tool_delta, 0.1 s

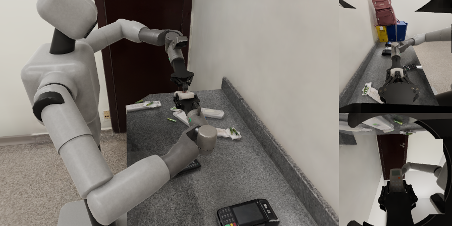R 59 460 792, -21 -3 98, -98 0 -21, 49. L 62 414 768, 19 34 -92, -98 0 -20, 1. Camera 666, 0 56 83, 100 -1 0

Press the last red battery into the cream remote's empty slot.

R500500500500500500481 L492501502500500500501
